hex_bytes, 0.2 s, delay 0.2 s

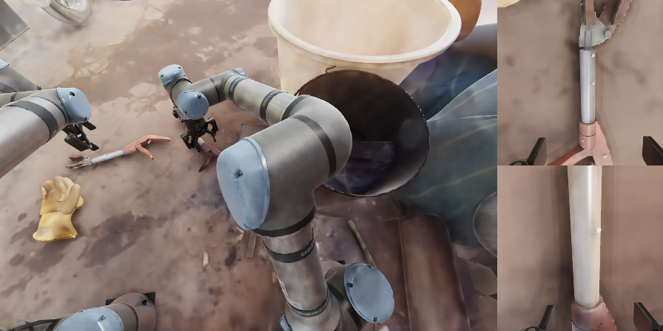R -126 731 472, 24 95 -17, 77 -8 63, 75. L -487 627 415, 19 98 9, -39 0 92, 88. Camera 752, 6 88 47, 100 -6 0

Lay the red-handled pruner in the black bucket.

80080080080080080098F80080080080080080000D
